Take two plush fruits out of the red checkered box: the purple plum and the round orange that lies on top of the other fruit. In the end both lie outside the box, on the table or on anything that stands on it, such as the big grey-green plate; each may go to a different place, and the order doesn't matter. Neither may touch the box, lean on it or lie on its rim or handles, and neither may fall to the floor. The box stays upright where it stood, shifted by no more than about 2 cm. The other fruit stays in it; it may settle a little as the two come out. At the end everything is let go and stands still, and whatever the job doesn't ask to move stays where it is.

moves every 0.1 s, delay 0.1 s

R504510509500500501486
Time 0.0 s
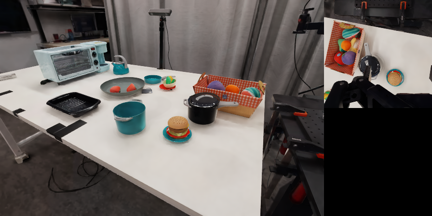C529 R540472337530594513471522407088e637399324

R509520518499501502486
R513529528499501503489
R517534534499501504500
R520534537499501505500
R517525529500500505500
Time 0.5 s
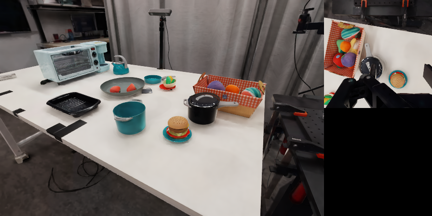C529 R542481344530595511468520407074e639399324

R518524528500500505500
R518525529500500506500
R519529533500501506500
R517523528501500505500
R517524530501500505500
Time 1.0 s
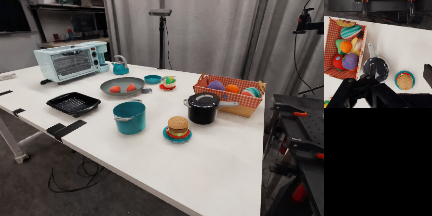C529 R547491354526596508465517408074e643399324

R517525531501500506500
R518529534501501507500
R516523529501500506500
R517524530501500505500
R517525531501500506500
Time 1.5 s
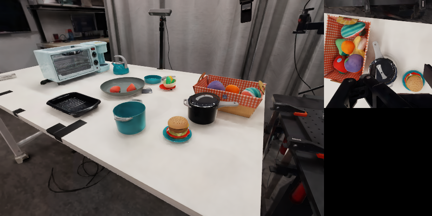C529 R551501362522597506462514409074e645399324

R518528534500501506500
R516522529500500505500
R517523529501500505500
R516525530501500506500
R517530534501501506500
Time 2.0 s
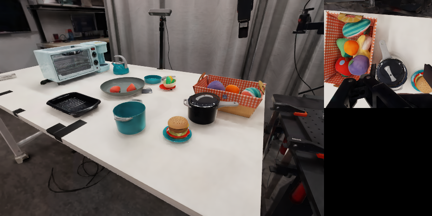C529 R556512373516599504458510410074e646399325

R515524528501500505500
R515526530500500504500
R514528531500500504500
R515532535500501505500
R513527530500500504500
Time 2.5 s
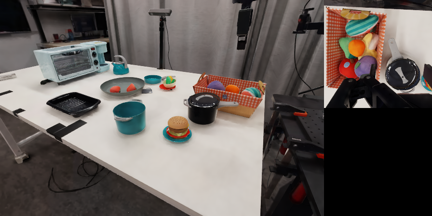C529 R561521382510600502455506411074e645399327

R514528530500500503500
R514529531501500504500
R515532534501500504500
R514526529500500503500
R514527530500500503500
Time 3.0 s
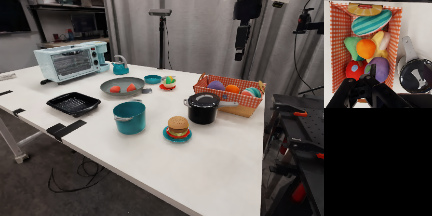C529 R565532392505600501453503412074e639399332

R512526529
R511526528500500503500
R511525525500501503500
R508520519
R506516516
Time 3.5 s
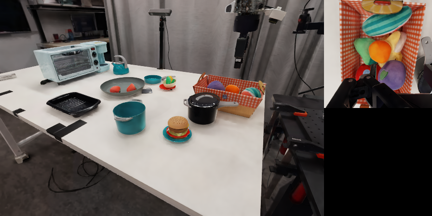C529 R570541401503600501452502412074e633400338

R504512514499500503500
R503510514
R503508514
R502507514
R501507513
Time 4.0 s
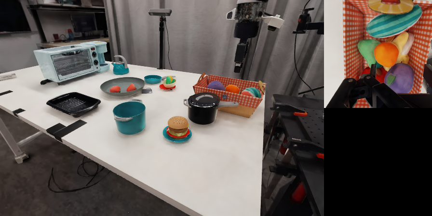C529 R572545404501600500451500413074e629400342

R501507514
R501506513
R501504512
R500502510
R499501508
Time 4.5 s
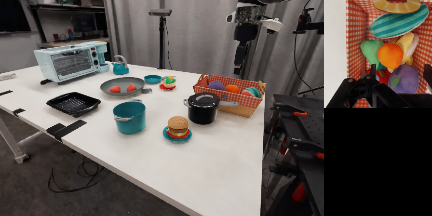C529 R573548406501600500451500413074e627401344

R498500508
R498499507
R499500506
R500500504
R500500502
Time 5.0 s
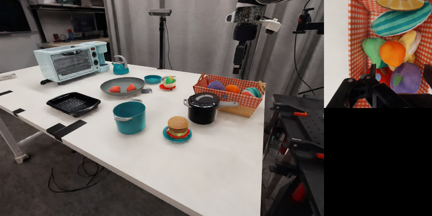C529 R572548408500600500451500413074e627401345

hold
hold
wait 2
R500513499
R500527499
R500539498
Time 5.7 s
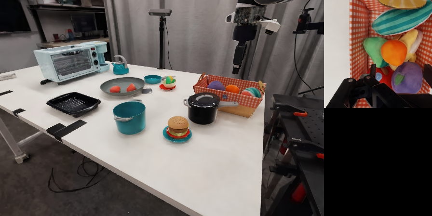C529 R572549408499600500451500413074e625402346

R501544497
R500542496
R499535497
R498527498
R497520500
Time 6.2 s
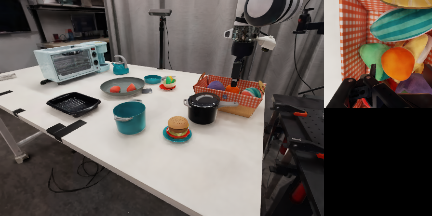C529 R573562408500600500451500413074e615406353

R497515501
R498513500
R498510500
R498510499
R497510499
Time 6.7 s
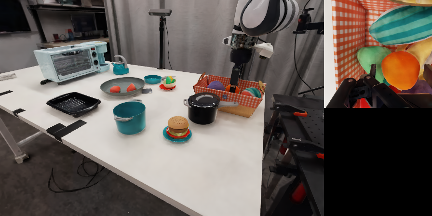C529 R573568408500600500451500413074e610409356

R497509499
R497507499
R498504500
R498502500500500501460
R498500499500500501460
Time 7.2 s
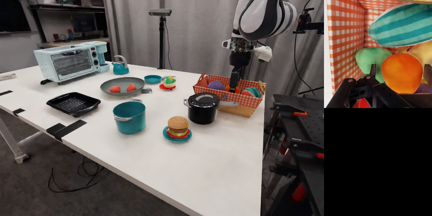C529 R573571408500600500451500413072e608410358

R498500499500500501460
R498500498500500501460
R498500498500500500460
R499500498500500500460
R500500499500500500460
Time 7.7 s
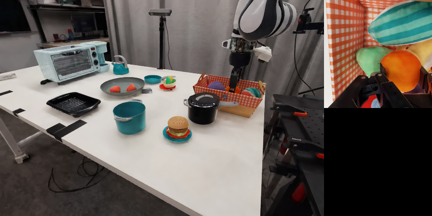C529 R572571408500600500451500413048e608410358

R500500499500500500460
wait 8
R501486500
R501472500
R505457507500493500490
R510445512499486499490
R516447518499479499490
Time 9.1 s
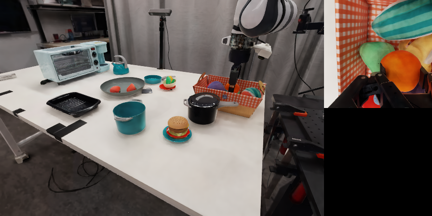C529 R572566410499600501454500411048e611409357

R520454524498475499490
R523468529498473499490
R524479532498472498490
R523487533498471498490
R521492532498471497490
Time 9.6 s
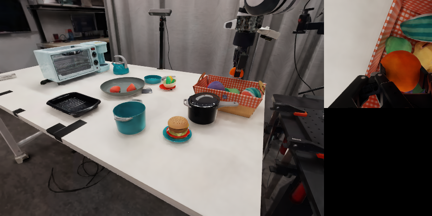C529 R578554420497600501482501402048e621404353

R519495533498471497490
R518498533498471497490
R518502534498471497490
R518504534498471498490
R517509533498471498490
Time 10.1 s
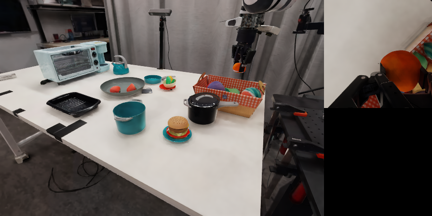C529 R584553431498600502513502401048e621405356

R515513532497471498490
R512521529497472498490
R509528527497472499490
R506538522497472499490
R503544520498473500490
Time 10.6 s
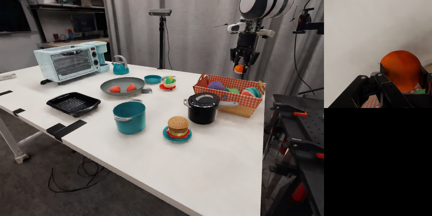C529 R592559442500600501550501413048e619410366

R500537516499480500490
R497536512499487500490
R496532509500492500490
R495528508500494501490
R496525507500495501490
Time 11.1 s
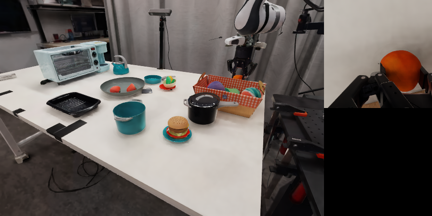C529 R594571445501600499566499425048e616417376

R496517507500497501490
R497514507
R497511507
R497510506
R497510506
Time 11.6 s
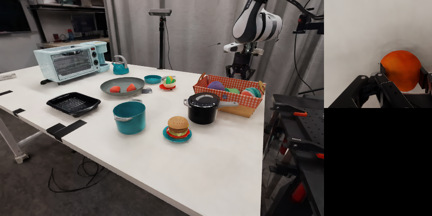C529 R593579445501600499568499427048e614422381

R497509506
R497509506
R497509505
R497508505
R497505505500499501522
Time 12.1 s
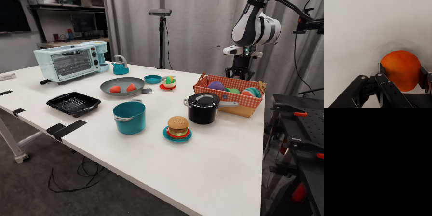C529 R593582445501600499568499427048e613424383

R497503506500499501522
R497501506500499501522
R498500506501499500515
R498500505501499500506
R498500504
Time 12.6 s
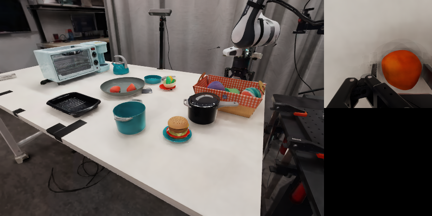C529 R593583446500600499568499427071e613425384

R498500504
R498500503
hold
hold
hold
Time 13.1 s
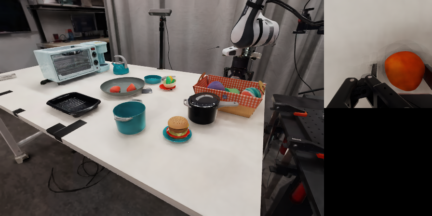C529 R592583447500600500569500428071e613425384

hold
hold
hold
hold
hold
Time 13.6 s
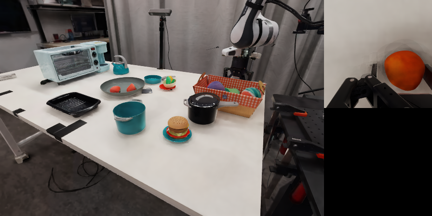C529 R592583447500600500569500428071e613425384

hold
R500486499499500500517
R500473499499500500517
R500451498499499500515
R500432495499497500505
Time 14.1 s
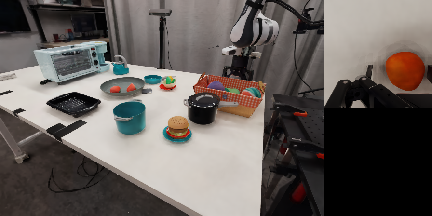C529 R592582448500600500569500428082e613425384

R496419486498493500500
R493414477498490499500
R483425461498487499500
R475437450499485498500
R472459444499485498500
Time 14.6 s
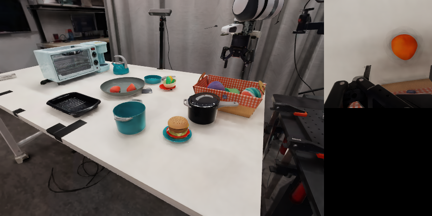C529 R587559448498600500574501433088e618412370

R472476445499486497500
R476487449499488497500
R488492463499492497500
R488494466499494497500
R486494467500493497500
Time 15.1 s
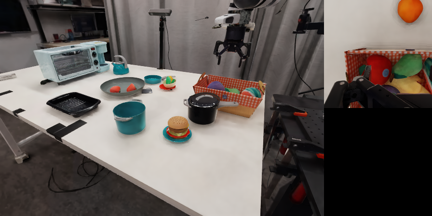C529 R572550431498600499585502448088e620406358

R480494463500492497500
R485493469501494497500
R485493469501495497500
R487493471501496498500
R487493472501496498500
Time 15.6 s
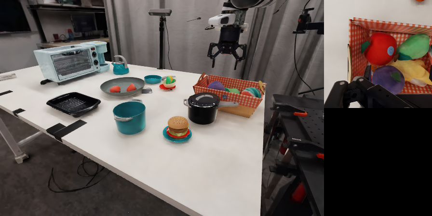C529 R563550421498600498590501456088e618405355

R488494473501496498500
R493494479502497498500
R496494482502498498500
R499494485502499498500
R500494487
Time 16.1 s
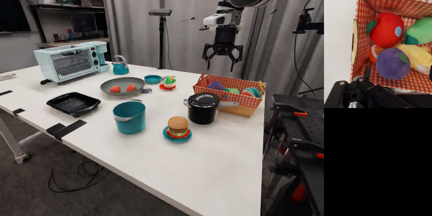C529 R556550413498600498592501461088e617405353

R500494488502500498500
R500494489502500498500
R501494489502500498500
R501494490502500498500
R502494491502500498500
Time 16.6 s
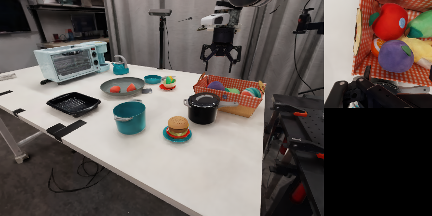C529 R554550410498600498593501463088e617405352

R504494493502500498500
R506494495502501498500
R507495496502501498500
R508495497502501498500
R508495497502501498500
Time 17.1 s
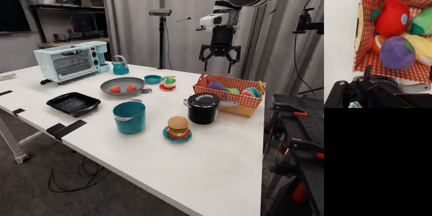C529 R553550409498600498593501464088e617405351

R507495497
R506495498
R504497499
R503499500
R502500501
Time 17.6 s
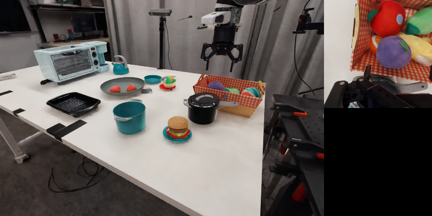C529 R554548408500600500593500463088e618404350

hold
hold
hold
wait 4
R498501501
R498501501
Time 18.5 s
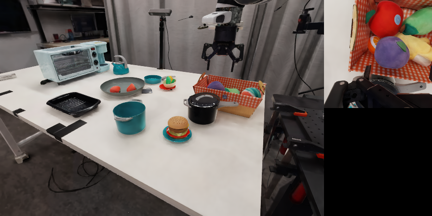C529 R555548408500600499593500463088e618404350

R498514501
R497528501
R496540502
R494546503
R494545505
R493539506
R494531507
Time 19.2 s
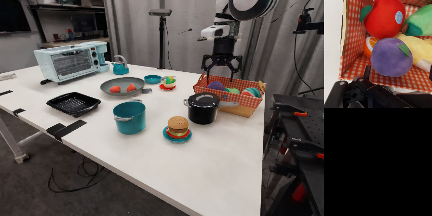C529 R556559407502600498593498464088e613408356

R494525507
R495520507502501501500
R496517507503501501500
R496515507503501502500
R496514506503501502500
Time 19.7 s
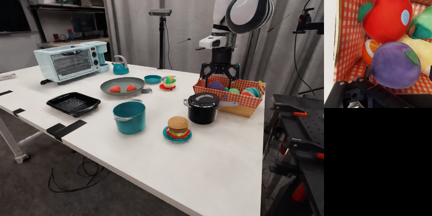C529 R555567407502600497593497464088e608412361

R496515505502501502500
R496514505
R496511505502501502500
R496509505503501502500
R496506505503501502460
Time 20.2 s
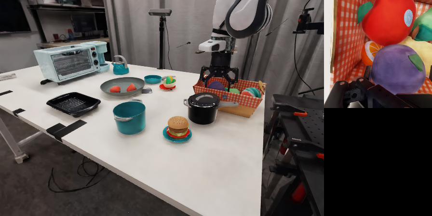C529 R555570407502600497593497464088e607413363

R497505505503501501460
R497504505502501501460
R497504505502501501460
R497504504502501501460
R498504502502501501460
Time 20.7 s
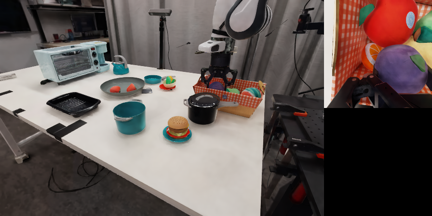C529 R554571408501600498593498463067e606414364

R499503501501500501460
hold
hold
hold
hold
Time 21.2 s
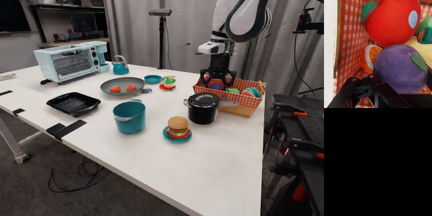C529 R554572408500600500593500462067e605415364

hold
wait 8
R500499498
R500499498
R500499498
R500499498
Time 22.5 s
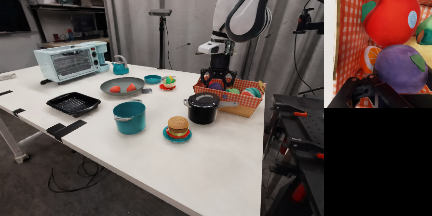C529 R554572409500600500593500463067e605414364

R502486501
R504473504
R508453511
R512437514
R517431524
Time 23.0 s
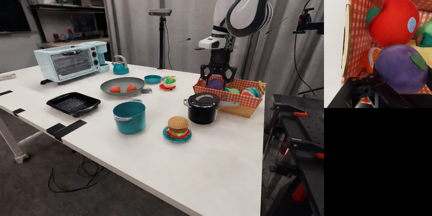C529 R554566412499600501593501463067e609412362

R519432532
R518449538
R515466541497501499490
R513480542497501499490
R511492543496501499490
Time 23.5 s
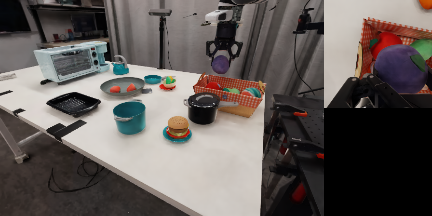C529 R561545426499600503593502464067e619405355

R509498544496501499490
R507503546496501499490
R502505534496501499490
R501506535495501499490
R502505537495501499490
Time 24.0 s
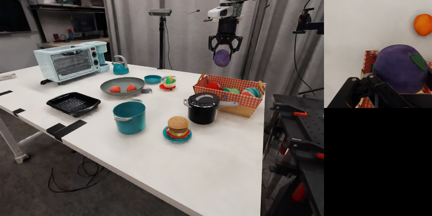C529 R567543440500600503593501463067e620407359

R504504544496501500490
R502504535496501500490
R503508536496501500490
R503512537496501500490
R503515542496501500490
